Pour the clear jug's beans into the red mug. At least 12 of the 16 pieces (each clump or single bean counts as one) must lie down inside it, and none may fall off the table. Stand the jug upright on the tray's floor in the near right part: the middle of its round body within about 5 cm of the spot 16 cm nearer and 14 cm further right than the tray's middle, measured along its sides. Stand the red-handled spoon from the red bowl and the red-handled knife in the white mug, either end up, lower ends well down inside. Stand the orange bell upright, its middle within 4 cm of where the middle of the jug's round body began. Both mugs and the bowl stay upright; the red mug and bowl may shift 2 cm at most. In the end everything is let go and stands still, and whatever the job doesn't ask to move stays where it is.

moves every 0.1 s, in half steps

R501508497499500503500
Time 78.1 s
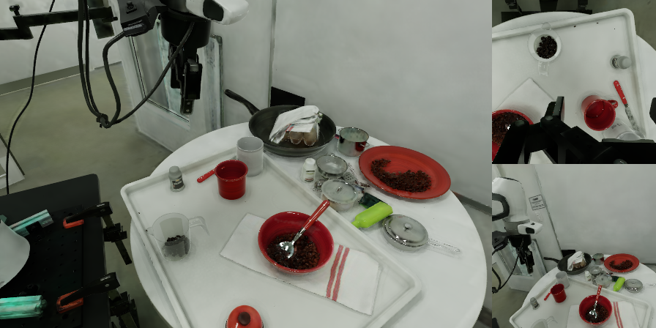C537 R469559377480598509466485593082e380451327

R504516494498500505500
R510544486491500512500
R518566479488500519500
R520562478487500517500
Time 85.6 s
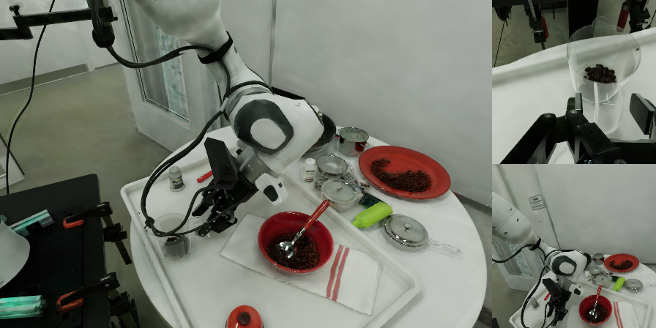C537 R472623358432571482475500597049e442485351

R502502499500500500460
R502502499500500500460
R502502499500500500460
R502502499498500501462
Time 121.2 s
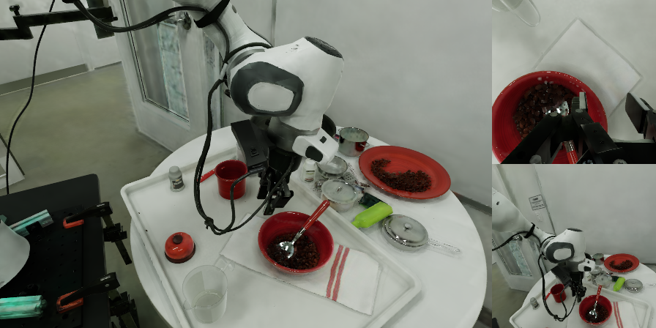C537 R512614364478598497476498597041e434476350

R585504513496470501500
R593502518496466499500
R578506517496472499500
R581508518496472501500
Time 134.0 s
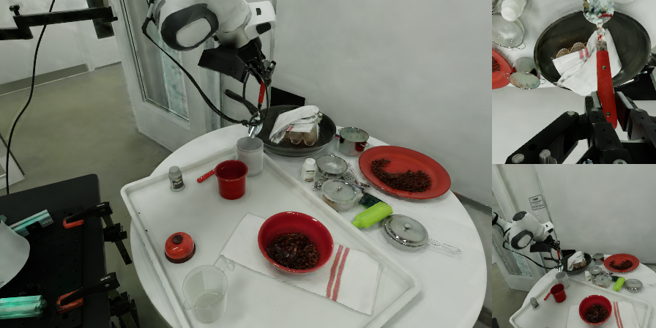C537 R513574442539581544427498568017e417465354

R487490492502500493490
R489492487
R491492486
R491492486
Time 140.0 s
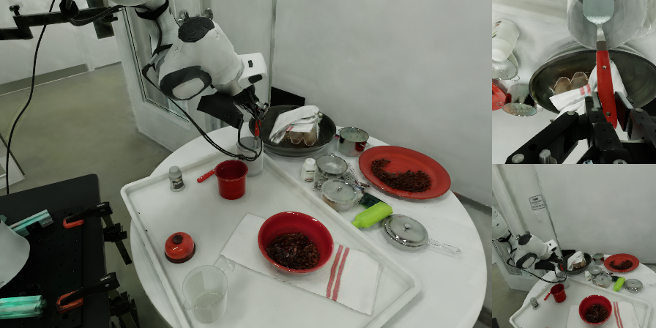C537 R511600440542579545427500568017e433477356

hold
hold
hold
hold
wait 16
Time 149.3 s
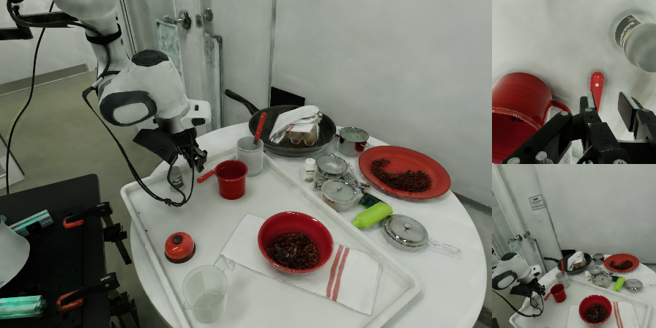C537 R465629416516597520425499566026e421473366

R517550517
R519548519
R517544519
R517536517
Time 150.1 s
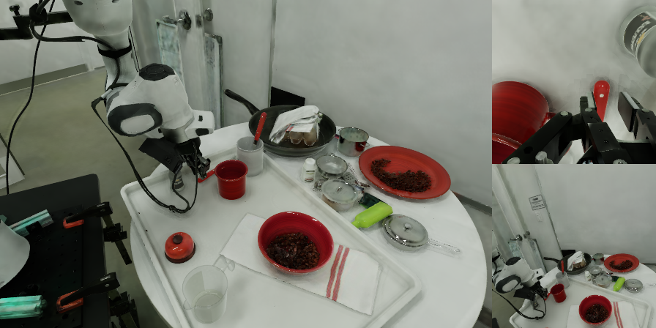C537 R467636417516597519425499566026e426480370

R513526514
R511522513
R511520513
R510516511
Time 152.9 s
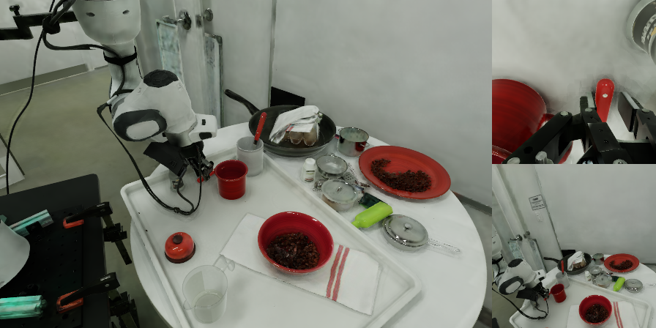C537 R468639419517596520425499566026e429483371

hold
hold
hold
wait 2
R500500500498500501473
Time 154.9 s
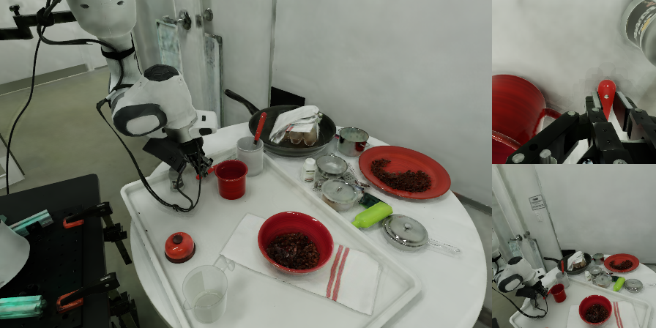C537 R468636420516597519425499566016e424479370

R486376496498498501490
R495360493491492505490
R506356492485488512490
R516368492478480516490
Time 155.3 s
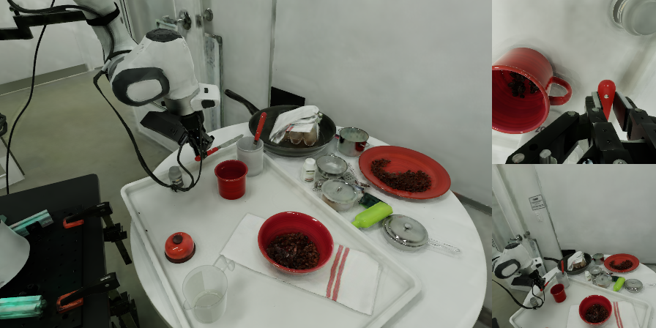C537 R469617420511598515422499562016e411467366

R527384493473476520490
R542406492467472520490
R553422494464470519490
R559436500461470516490
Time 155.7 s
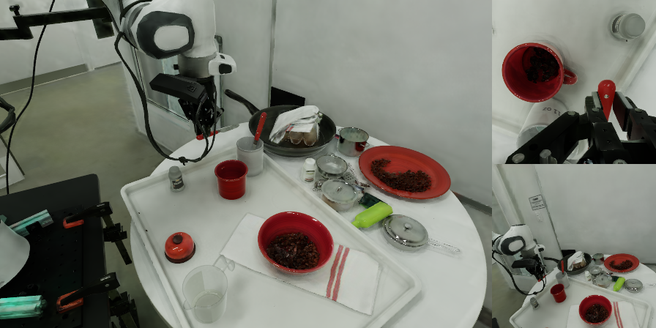C537 R472600418497600500414497551016e405462360

R561444506461468516490
R565450511458466515490
R570458512458464513490
R575462514455462511490
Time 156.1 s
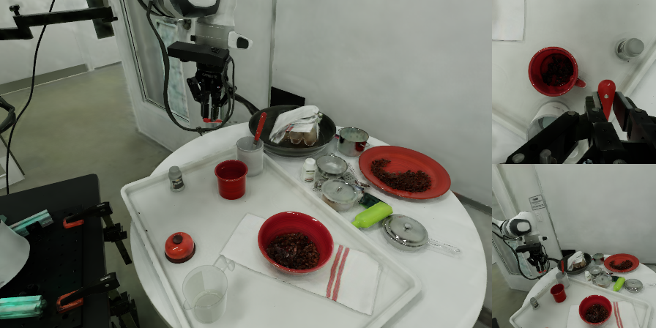C537 R478588417489597479408498539016e407464363

R577466513455462511490
R579466515455462511490
R580464517455462509490
R581466518454460508490
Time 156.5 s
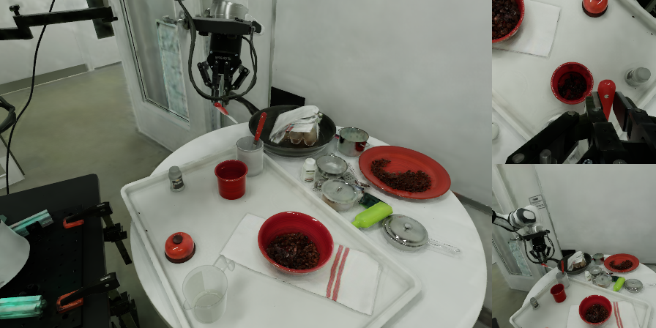C537 R485578416488589456403499524016e412472372

R579466521456460507490
R579468521455462505490
R579470521455462505490
R579476519455462503490
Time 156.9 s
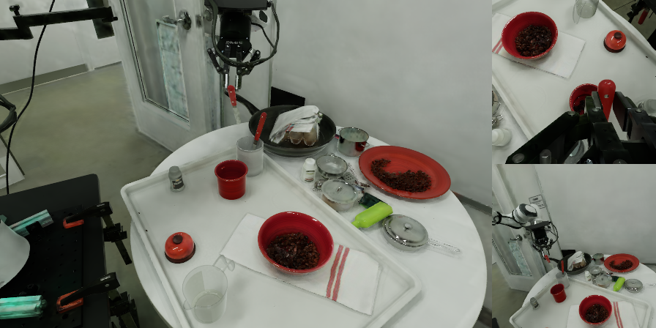C537 R493568416495577436400500508016e415481381

R577482520454462501490
R567500521462468501490
R556514521470474500490
R548524517477480502490
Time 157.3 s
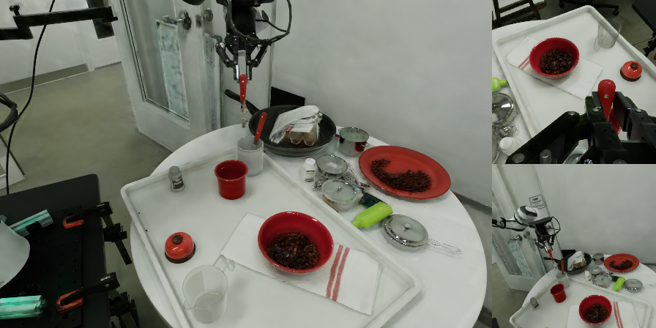C537 R499564418504564423400501495016e417492388

R541528513484484501490
R534530512488486502490
R529528509492488503490
R522526509495490504490
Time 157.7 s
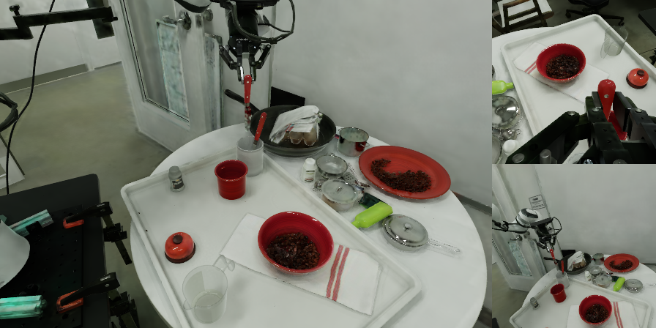C537 R501564418507560420400501492016e418496391

R520524508497492503490
R520524508497492503490
R519524506497492503490
R517524505497494503490
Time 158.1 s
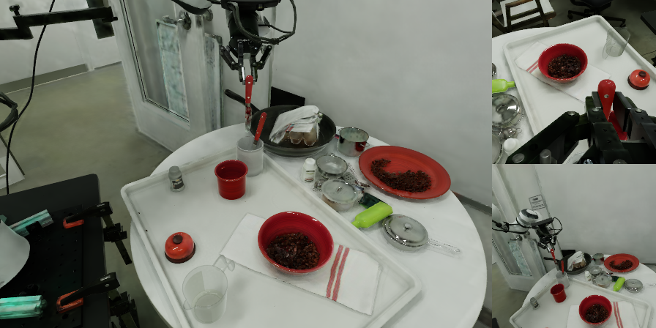C537 R502565419508559420401500490016e419498391

R514520504
R510512503
R507504502
R504498501
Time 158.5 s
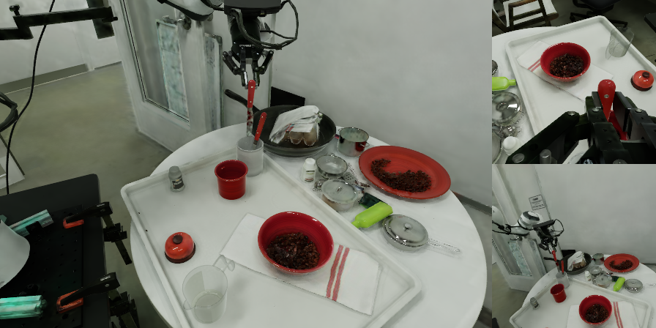C537 R504568419509558419401499488016e419501392

R502496499
hold
R496500499
R494500500
R494500500
R494500500
R494500500
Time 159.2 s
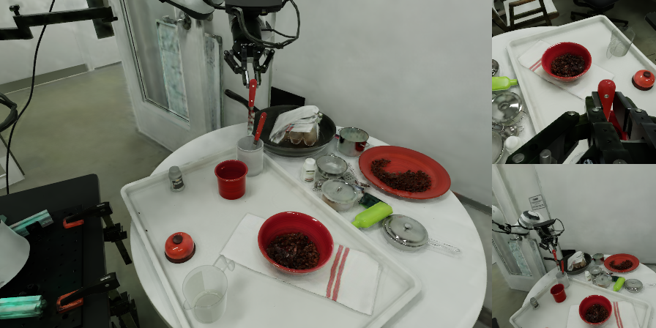C537 R504567419509559419401499488016e420501392

R496500499
R496500499
R497500497
R497500497
R497500497
hold
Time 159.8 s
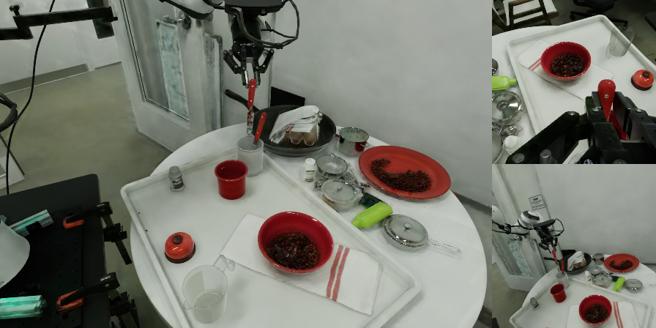C537 R504567419509559420401499488016e420500392

hold
hold
hold
hold
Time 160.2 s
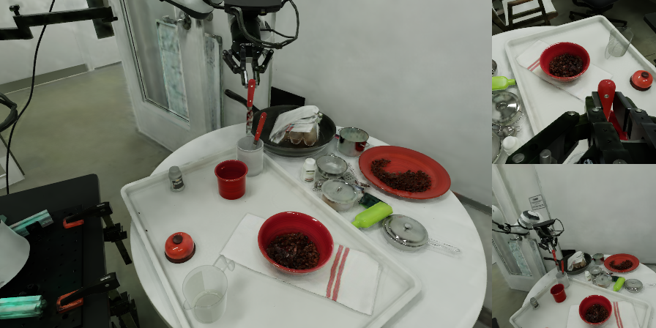C537 R504567419508559419401498488016e419500392

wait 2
R501506504
R499510504
R496524508
R495540510
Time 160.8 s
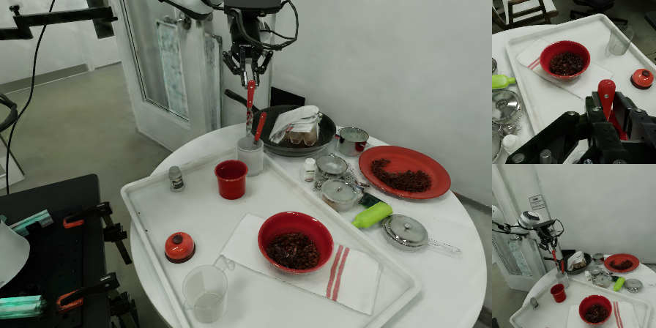C537 R503569419509559420401499488016e419500392

R492558513
R493572517
R495578515
R498576513
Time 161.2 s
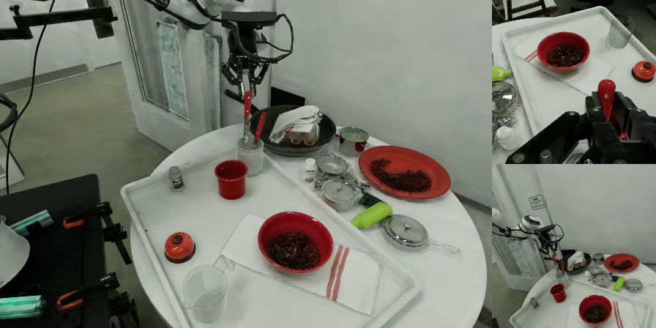C537 R502577421509559420401499488016e420502393

R501558508
R505548507
R505540507
R505538507
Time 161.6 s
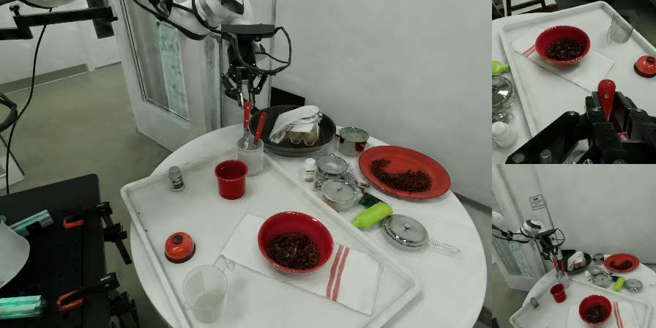C537 R501583421510558419401499487016e420505394

R505534507
R506532504
R506532504
R506534504
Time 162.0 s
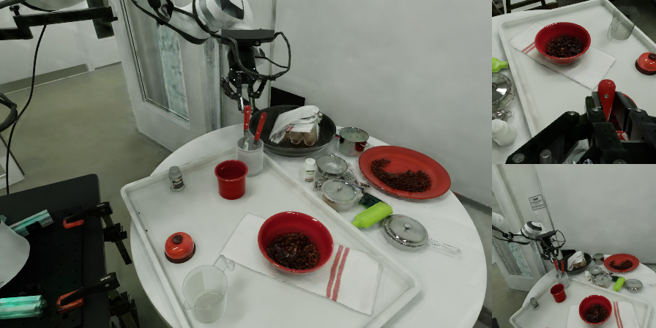C537 R501586421510559420401499487016e420507394

R506530504
R504528505
R504524505
R505520507
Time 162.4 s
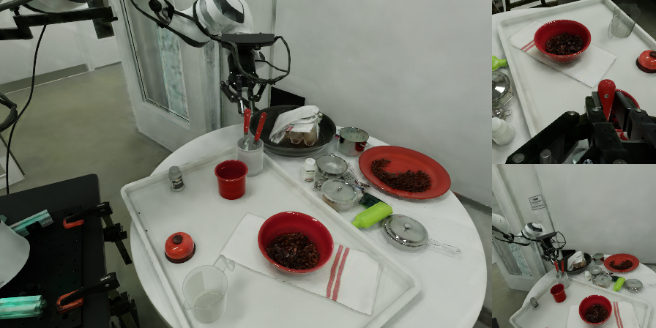C537 R501588421510558419401499488016e420508395

R505518507
R506516506
R506514506
R506514506
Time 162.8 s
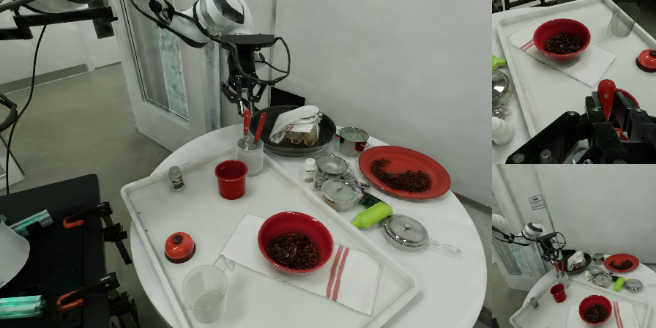C537 R501589421509559420401499488016e421508395

R506512506
R506508504
R503504503
hold
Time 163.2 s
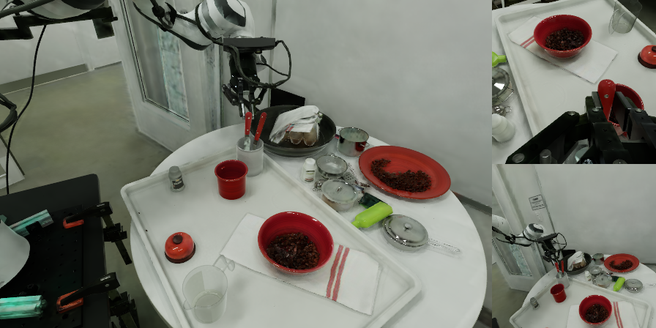C537 R502591422509559420401499488016e421510395

R499496498
R497494497
R496494495
R496494495
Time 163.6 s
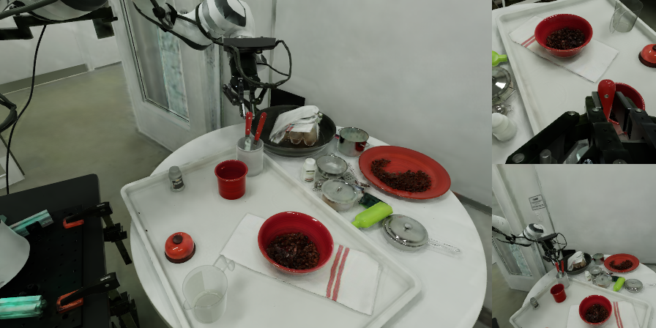C537 R502591422509559420401499488016e422511395

R496494495
R497496497
R497496499
hold
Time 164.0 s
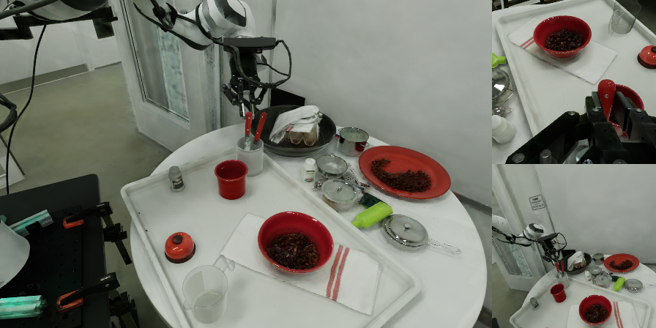C537 R502590422509559420401499489016e422511395

hold
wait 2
R498498501500498500526
R498498501500498500526
R500498500500498500525
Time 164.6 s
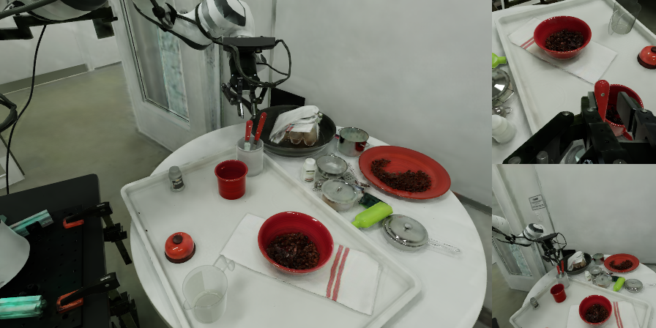C537 R502590422509559420401499489028e421511395

R499498498500498500517
R501500497500500500509
hold
hold
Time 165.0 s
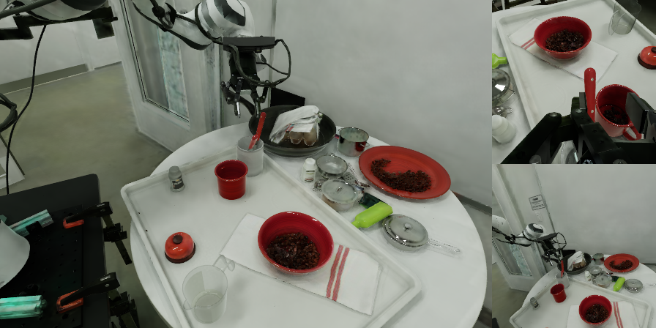C537 R502590422509559420401500489041e421511395

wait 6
R499496504
R499492509
R497478522
R495464535
R494438549
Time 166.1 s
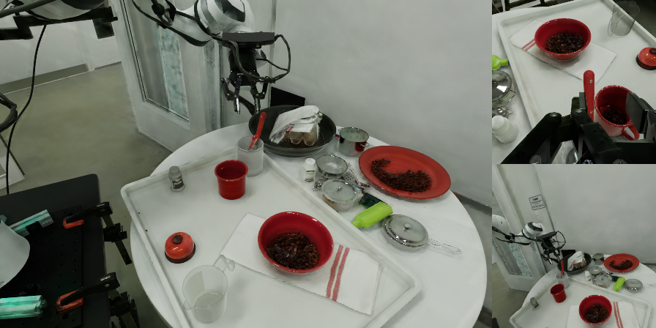C537 R502586424509559420401500489041e421511395

R493422560
R496424556
R501434551e528628507
R504462537e525612506
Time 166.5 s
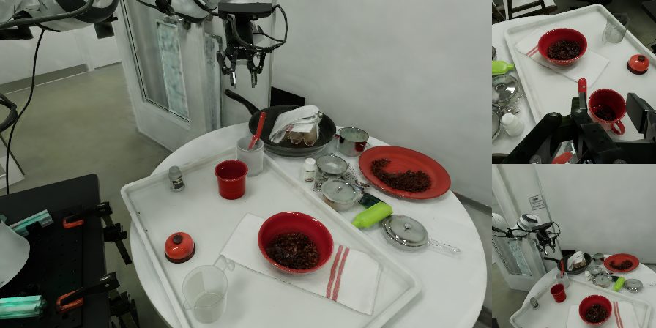C537 R499571431509559420401500488041e422516396

R509486520
R513504506
R513510500
R511510500
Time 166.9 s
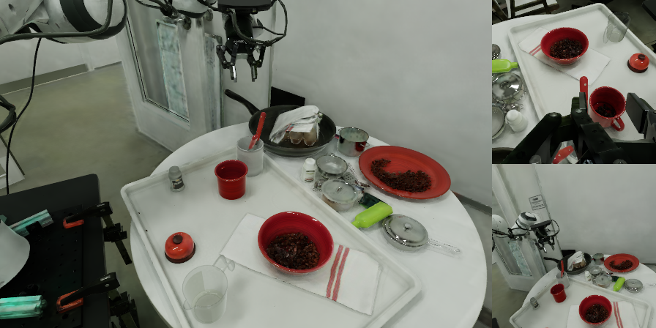C537 R500570433510560421401500488041e423522397

R508510499
R508506504
R508500510
R507492513
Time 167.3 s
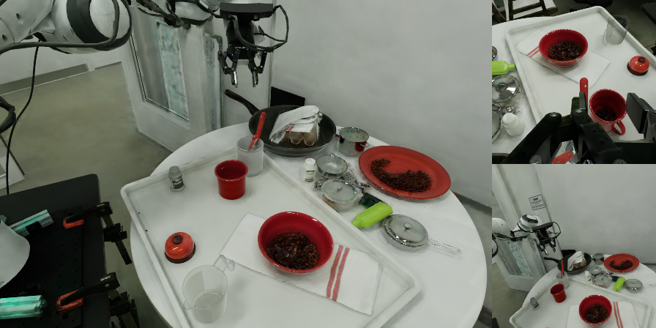C537 R500573431509558419401499488041e424527397

R503486514
R502486512
R501490508
R501498504
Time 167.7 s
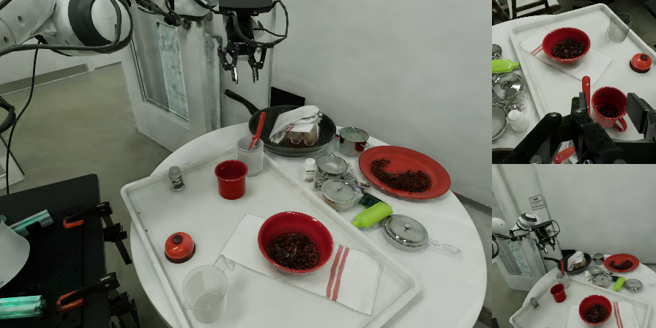C537 R501571433511560420401501487041e425528397

hold
hold
hold
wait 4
R501498504
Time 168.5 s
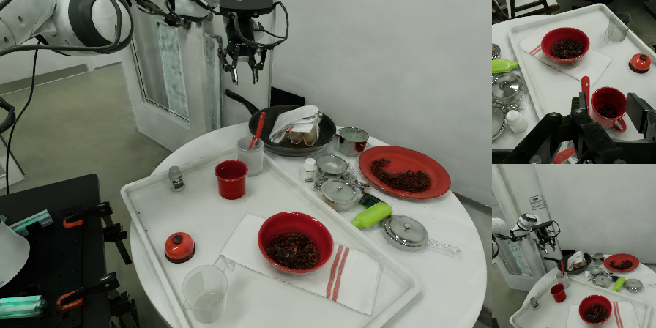C537 R501571432510559420401500488041e425528397

R501496504
R501496504
R502496506
R502496506
R502496506
R502496506
R502498506
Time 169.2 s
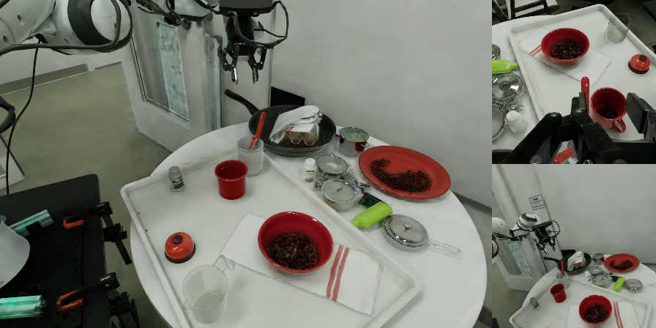C537 R500571432510559420401500488041e424527397

R502500506
R504502505
R504502505
R504502505
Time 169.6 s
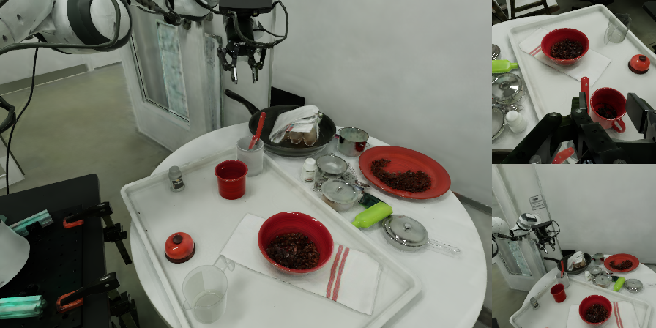C537 R500571433510559420401500487041e424527397

R503500503
R503500503
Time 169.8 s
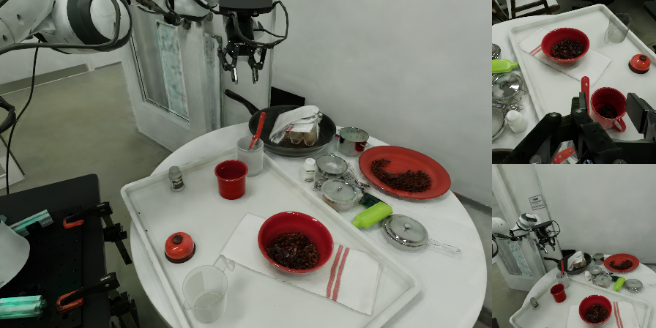C537 R500571433510559420401500487041e424527397

done
